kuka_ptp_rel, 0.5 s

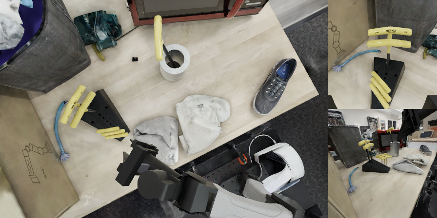R joints 44 94 98 -33 10 5, 357 309 213, 74 47 -48, 54 -84 1, 40. Camera 388 178 896, 4 -2 -100, -46 -89 0

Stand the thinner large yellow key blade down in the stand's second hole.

END
